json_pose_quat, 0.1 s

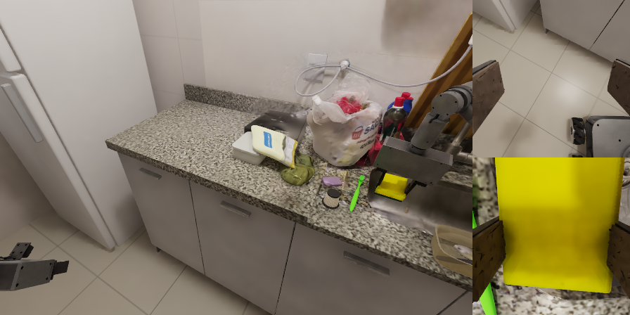R 593 -479 234, 16 -8 -98, -59 -81 -4, 63. L 367 459 196, 56 4 -83, 3 -100 -3, 78. Base. Camera 81 -1 716, 82 0 -58, 0 -100 -1
{"right": {"position": [0.593, -0.479, 0.234], "rotation": [0.011, 0.946, -0.311, 0.089], "gripper": 0.063}, "left": {"position": [0.367, 0.459, 0.196], "rotation": [0.019, -0.956, -0.009, -0.294], "gripper": 0.078}, "base": [0.000, 0.000, 0.000]}

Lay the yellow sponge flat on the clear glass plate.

{"right": {"position": [0.556, -0.529, 0.231], "rotation": [0.029, 0.934, -0.339, 0.108], "gripper": 0.060}, "left": {"rotation": [0.020, -0.956, -0.009, -0.294]}, "base": [0.000, 0.000, -0.001]}
